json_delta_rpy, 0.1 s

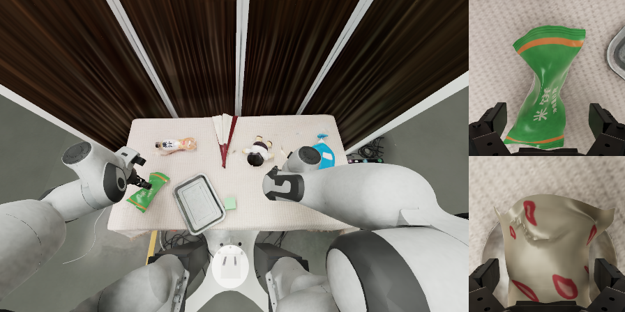R 394 -254 41, 0 -1 -100, -54 -84 1, 84. L 352 374 133, 1 0 -100, -40 -91 0, 74. Camera 182 -19 861, 38 0 -92, 2 -100 1

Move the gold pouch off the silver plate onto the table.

{"right": {"position": {"x": 0.5, "y": 0.1, "z": 0.6}, "rotation": {"roll": -0.2, "pitch": -0.2, "yaw": 0.0}, "grip": 0.50}}
